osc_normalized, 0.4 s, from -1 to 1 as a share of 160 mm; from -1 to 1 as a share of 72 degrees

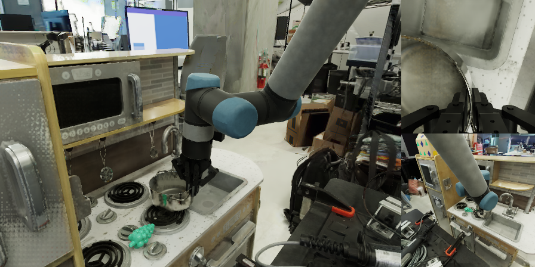R 625 -53 88, 8 3 -100, -95 -29 -8, 5. Camera 213 393 478, 61 -70 -36, -75 -66 2

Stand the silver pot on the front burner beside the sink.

[-0.019, 0.057, 0.001, 0.003, -0.008, 0.154, 1.00]
